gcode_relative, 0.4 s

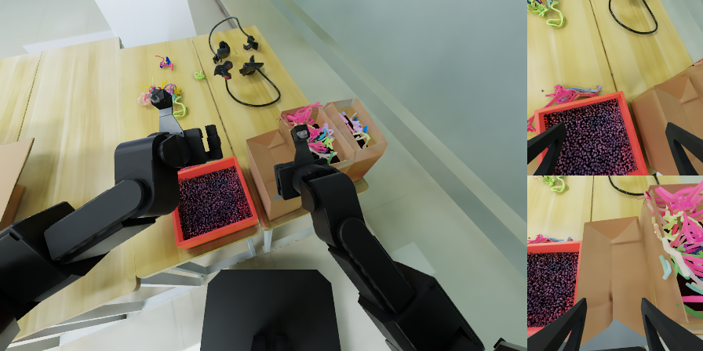R 469 -31 215, 69 27 -67, 32 -95 -6, 55. L 504 178 259, 70 -10 -71, 7 -98 20, 99. Base. Camera 219 26 623, 49 0 -87, 0 -100 0

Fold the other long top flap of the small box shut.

T1 G91 G1 X-43.5 Y-38.1 Z42.3 A5.7 B1.1 C-0.1 S100.0
T2 G91 G1 X0.0 Y0.0 Z0.0 A0.0 B0.0 C0.0 S100.0
